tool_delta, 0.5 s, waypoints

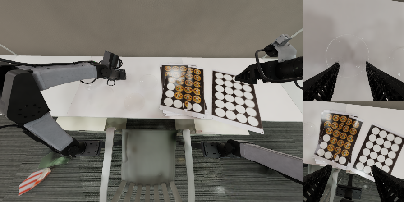R 406 282 234, -7 89 45, 99 2 11, 94. L -224 506 424, 5 83 55, 100 -9 5, 63. Camera 562, 0 91 40, 100 0 0

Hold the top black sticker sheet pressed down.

R565385643515519475493 L442623441478502539480
